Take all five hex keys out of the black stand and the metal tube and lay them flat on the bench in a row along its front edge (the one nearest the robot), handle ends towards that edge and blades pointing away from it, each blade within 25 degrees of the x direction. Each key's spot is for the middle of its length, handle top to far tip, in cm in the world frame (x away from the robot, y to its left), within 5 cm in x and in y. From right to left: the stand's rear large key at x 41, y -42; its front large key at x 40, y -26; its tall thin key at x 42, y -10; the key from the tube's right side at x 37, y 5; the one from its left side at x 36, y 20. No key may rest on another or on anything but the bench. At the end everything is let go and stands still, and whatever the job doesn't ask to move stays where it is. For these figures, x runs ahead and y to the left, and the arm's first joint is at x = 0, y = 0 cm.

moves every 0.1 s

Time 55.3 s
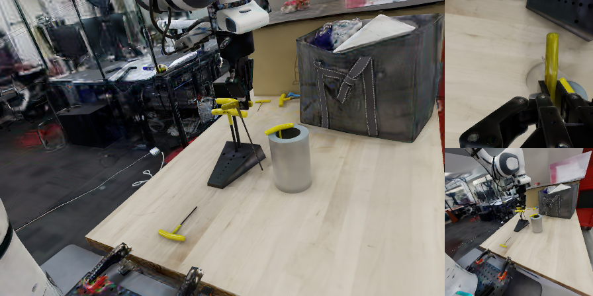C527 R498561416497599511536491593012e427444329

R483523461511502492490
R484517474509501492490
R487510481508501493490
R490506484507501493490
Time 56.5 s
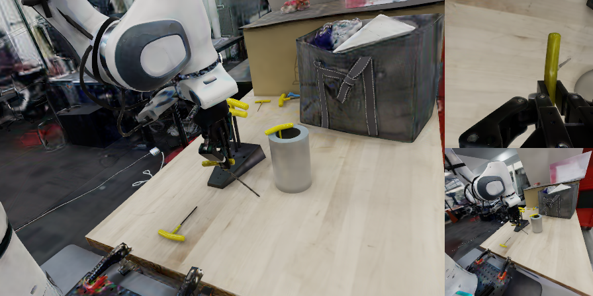C527 R483582386505599513534486593014e419441313

R485532461498503497490
R486538461497503497490
R490548465496504497490
R494557469496504497490
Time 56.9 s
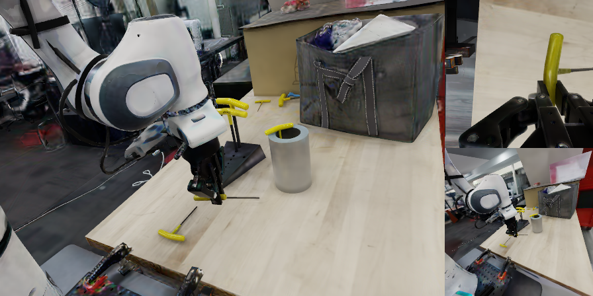C527 R476594372505600507534492594014e422442317

R500562479496504497490
R504566486496503498490
R508560495497503498490
R512553502499503498490
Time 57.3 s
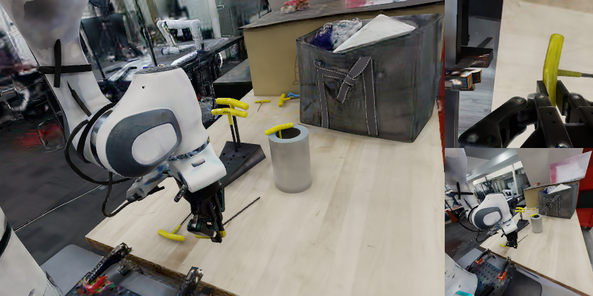C527 R473611365504600500534498594015e433446332

R515542509500503498490
R517533513502503498490
R517523516504503498490
R516516517505503498490
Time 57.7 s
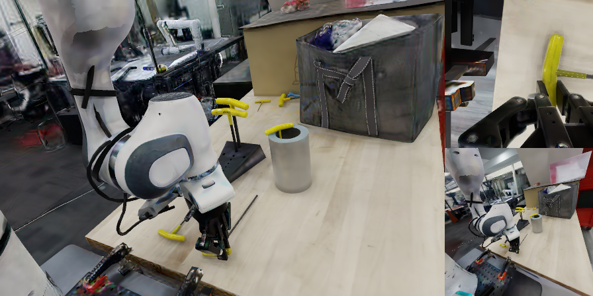C527 R474621364503600497534501594015e442453343

R513509516505503497490
R512504515505502497490
R511501515505502497519
R511498515505502497519
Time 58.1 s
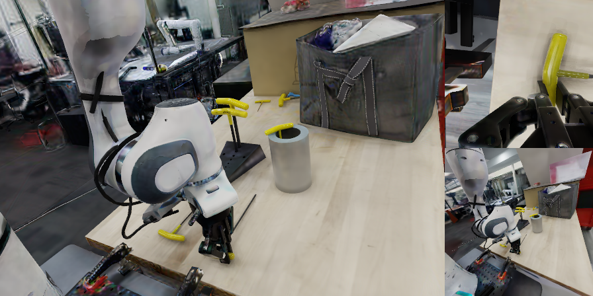C527 R475624364503600497535502594015e445456345

R511497515505502497519
R512496515505503496510
R511496512505503497500
R507497508503502498500
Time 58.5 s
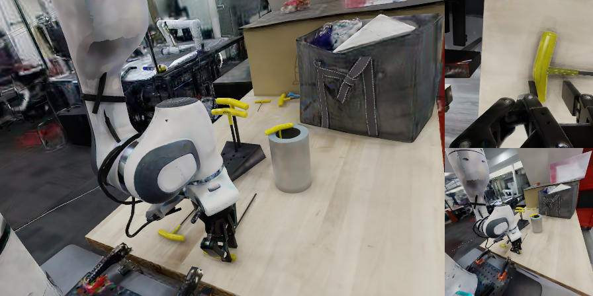C527 R477624367505600500536498593034e446456346

R504498503
R502499501
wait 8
R499491500
R499482500
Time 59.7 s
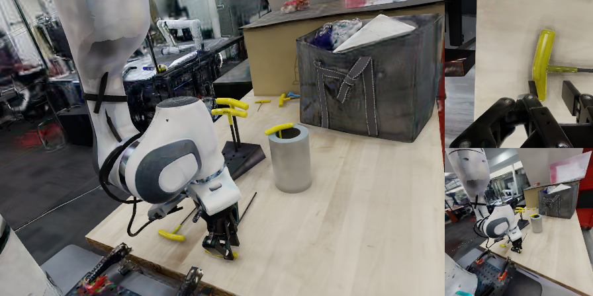C527 R478624368505600501537497593034e446456345

R500462508
R501444514499500501500
R503429533498502503500
R507420548498505504500
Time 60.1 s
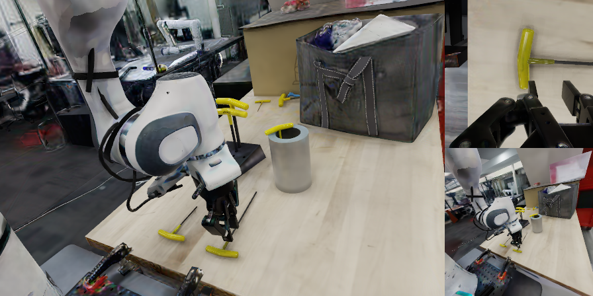C527 R480612374504600500538498593034e438450338

R510420562499508504500
R511425569499511503500
R512434573499513503500
R512442575499515503500
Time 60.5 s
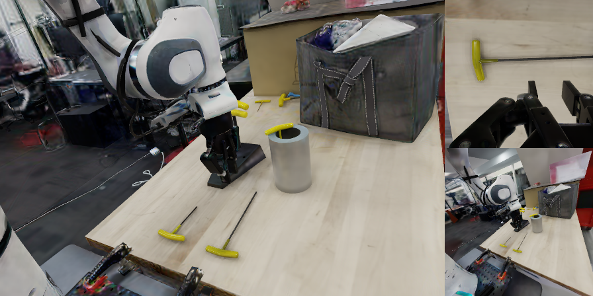C527 R484590396503600501548498588034e427444330

R514448577499516504500
R516451578500516505500
R518455580501516507500
R520458581502516508500
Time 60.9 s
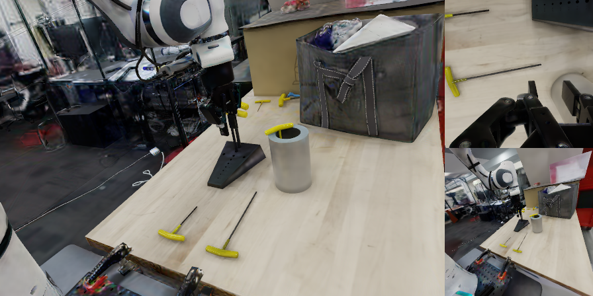C527 R487573419499600505561496579034e428445334

R521462584503514509500
R521465586503512510500
R521473586502508509500
R521480585502506508500
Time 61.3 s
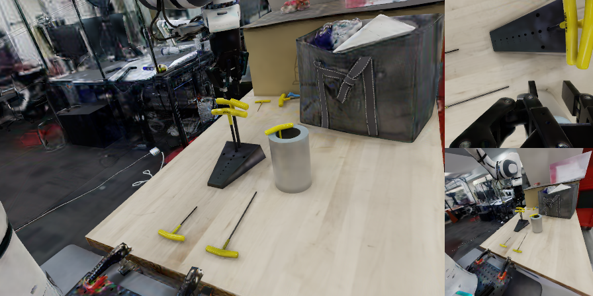C527 R491562441493599511569497572034e432449342

R517492569500503506500
R514502554499502504500
R510507532498501503500
R507507517497501502500
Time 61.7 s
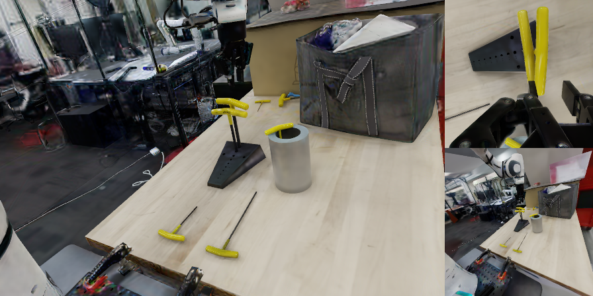C527 R495559459489598514571498570034e438458354

R504504506497501502500
R502501501497501502500
hold
R501500498
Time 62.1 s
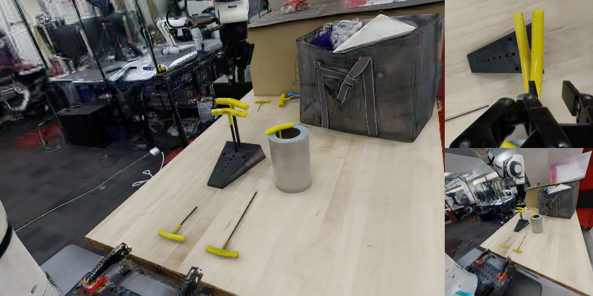C527 R495560461488598513571499570034e439459356

R502501498
R503502498
R503502498
R502501498
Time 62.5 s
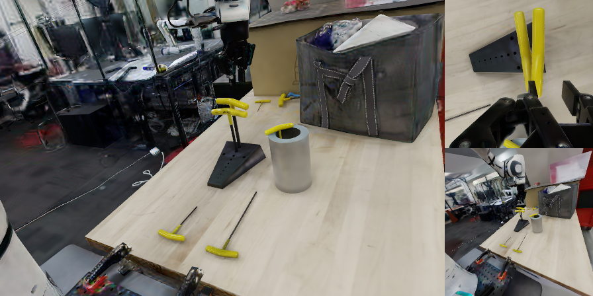C527 R496560460487599512572501570034e440460356

hold
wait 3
R496509500
R494519501
R491536502
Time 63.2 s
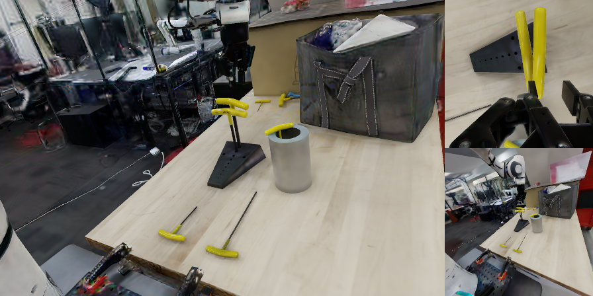C527 R495562460487599511572502570034e440461357

R490549503
R493547504
R496540504
R499524503503500498500
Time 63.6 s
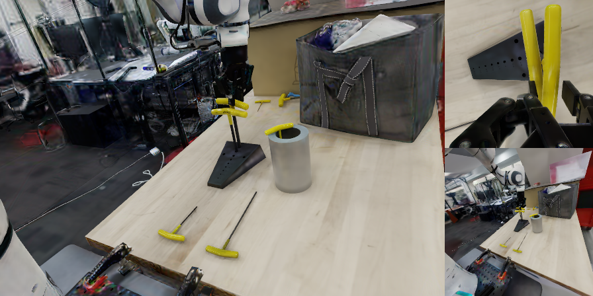C527 R492575461486599509572503570034e441464361

R501511502503500498500
R501503501503500498500
R501500500503499498500
R500500500503500498495
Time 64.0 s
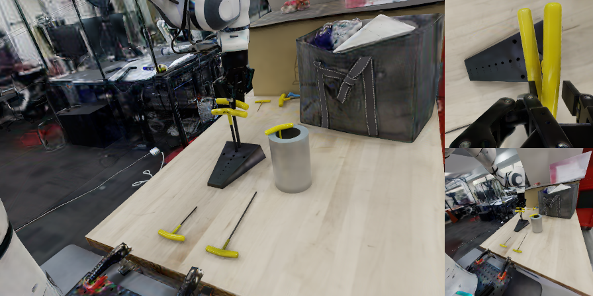C527 R493577462487599510572502569033e441465361

R500499500503500499495
R499499498502499499495
R498498497
R498497497501499500472
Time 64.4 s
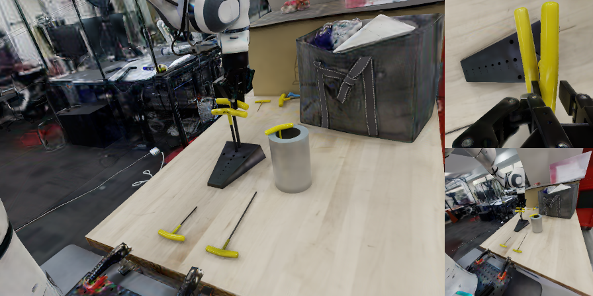C527 R493577462488599512572500569025e441465361

R498497498500499500473
R498498499500499500477
R499499500500499500483
R499499500500500500483
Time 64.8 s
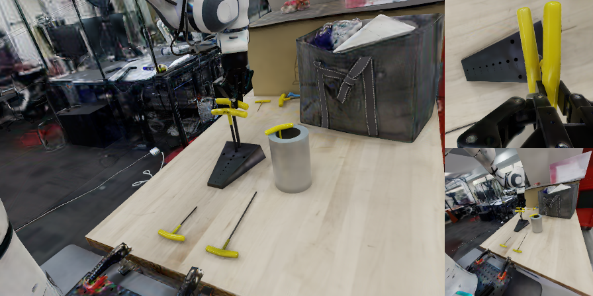C527 R493577461488599512571500570017e440464360

R499499500500500500483
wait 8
R500490500
R500479500
R500462500
R500449500
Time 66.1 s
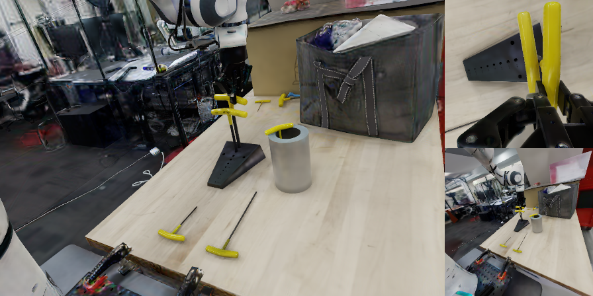C527 R492571462488598513571499570017e439462359

R501447499
R503450499
R531464488497501499490
R559476478496501498490
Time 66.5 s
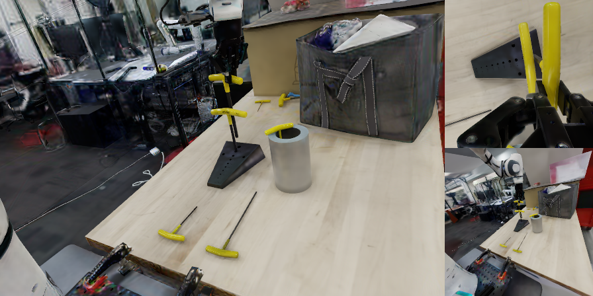C527 R493557461488598514571499571017e438458354

R589486464493498495490
R607492456492494493490
R612498448492491491490
R611502445493488490490
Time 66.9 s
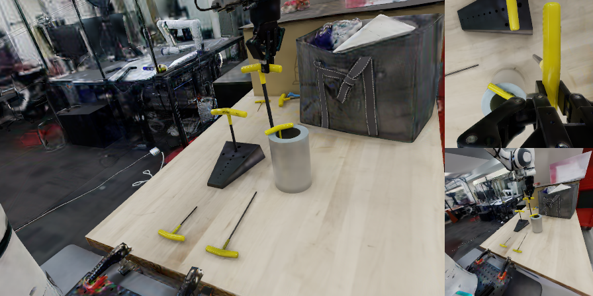C527 R521552446494599510568497574017e444460352

R598507435496486490490
R587509427500484491490
R573512417506483492490
R562514408510483493490
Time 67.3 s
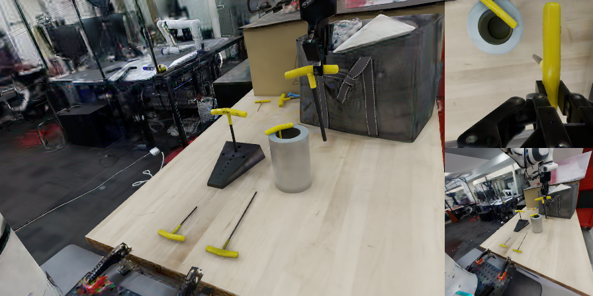C527 R547554423501599511555490583017e451460347

R545515400514484494490
R533514396515485494490
R527513396515488493490
R525513398514490492490
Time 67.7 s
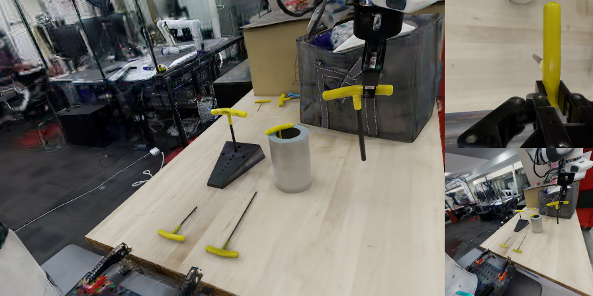C527 R561559392503597526543475587017e453455335

R521518406510493492490
R519524412507495493490
R511530431503497494490
R504534447501498494490
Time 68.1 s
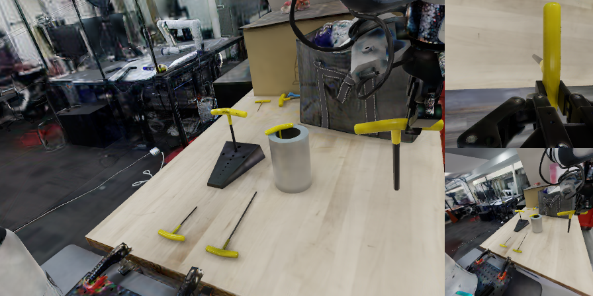C527 R565567365507594533538467586017e454453326

R498533464499499495490
R494531474499499496490
R494527476499499496490
R495524474499500497490
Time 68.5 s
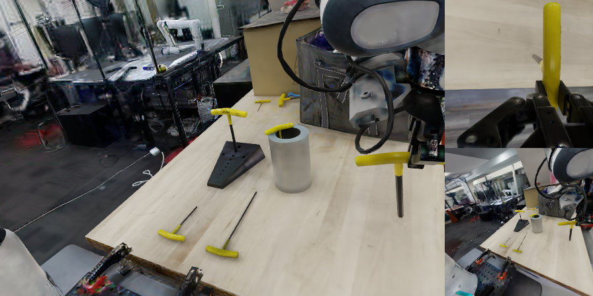C527 R561576356509594533536466587017e454453325

R495520470
R496517467
R495517464498500499490
R492520461497499499490
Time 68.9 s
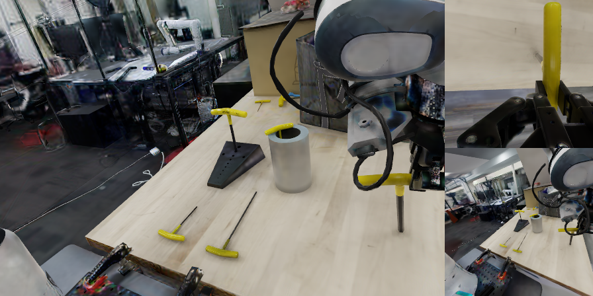C527 R559581349509594533536466587017e454453323

R487530457494499501490
R484538454492499502490
R481552452489499503490
R479563452486499504490
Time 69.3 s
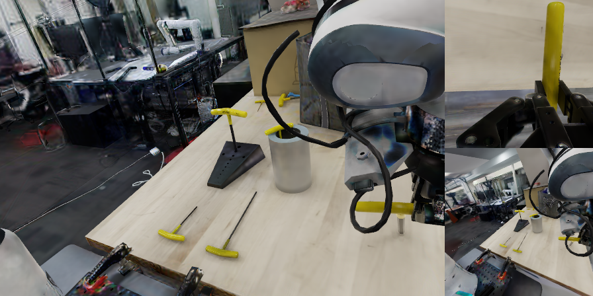C527 R554588338509595529537470588019e455454322

R482576457484498505490
R486584464484498506490
R494580476486497505490
R502573484488497503490
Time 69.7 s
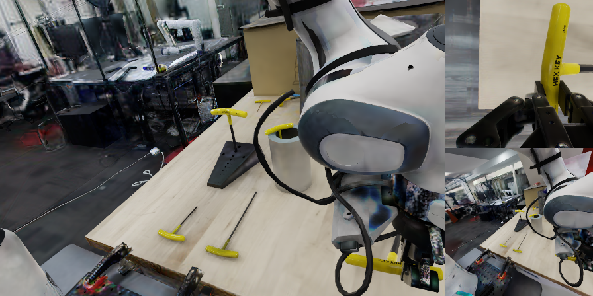C527 R547607328503598518539482590020e462459325

R508559492490497501490
R512550497493497500490
R514540501495498500490
R515533502497498499490
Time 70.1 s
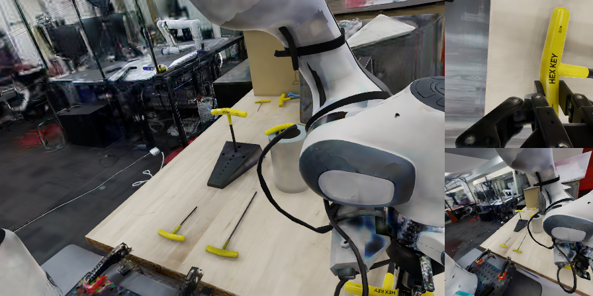C527 R545618327502599512538488592021e469465328

R515524501
R514518501
R512516501499499499514
R512514500499499499513
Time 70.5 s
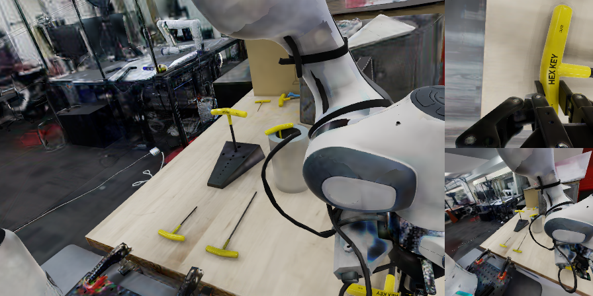C527 R547621327502599511537489592024e471468329

R510513500499499499513
R508509499499500500506
R505504498
R503498498
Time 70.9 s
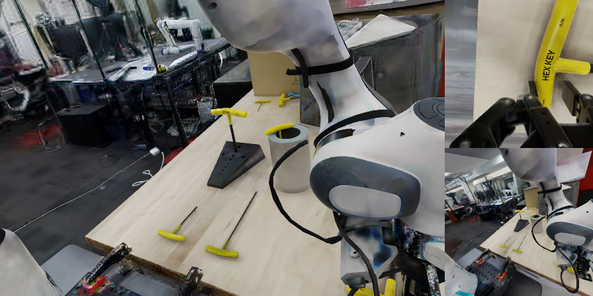C527 R549625328502599510536490593034e473471330

R500497498
R498497498
R497496499
R497496500
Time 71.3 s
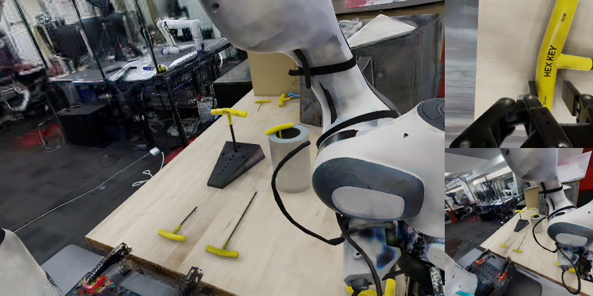C527 R550625327503599510537490592034e474472330

R497496500
R497496501
R497496501
R497497501
R497497501
R497497500
R497498500
R497498499
R497499500
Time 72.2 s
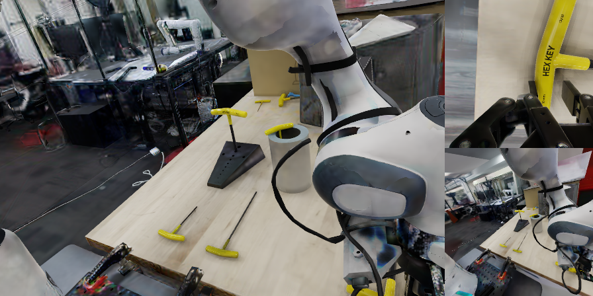C527 R550624327502599510537489592034e473471330

R498500500
hold
hold
hold
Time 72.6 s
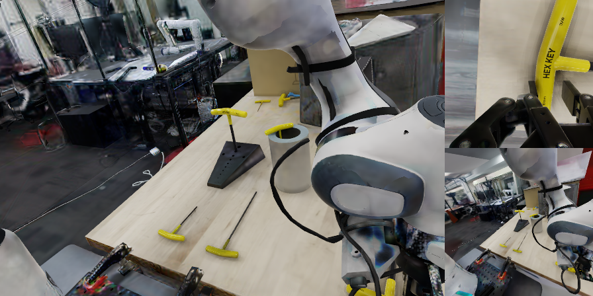C527 R549624327502599510537490592034e473471330

hold
hold
R500492499
R500483499
R497466507
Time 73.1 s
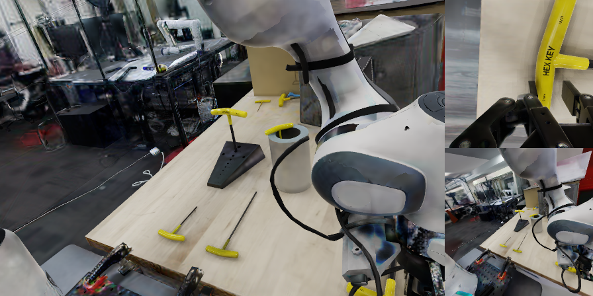C527 R549622327502600510537490592034e471469330

R492452515502500500500
R482443536501500501500
R473440553500501502500
R465443568499502504500
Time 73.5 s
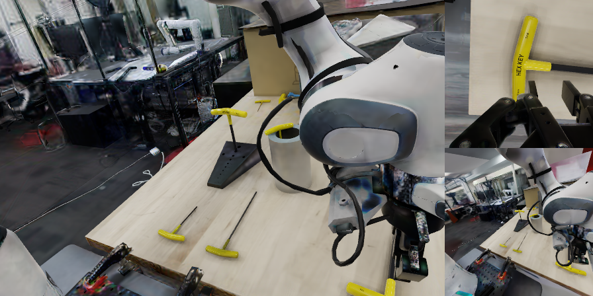C527 R546607337501600510538491592034e462461332

R460448576498503504500
R459454578499504504500
R460458576499505504500
R461462575500506503500
